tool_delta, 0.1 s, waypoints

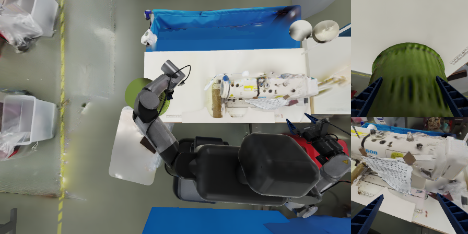R 646 876 45, -24 59 77, 95 -1 31, 101. L -130 1005 232, -28 95 -11, 40 1 -91, 101. Camera 1113, -5 100 6, 100 5 0

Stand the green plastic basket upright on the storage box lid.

L492501504499500501500
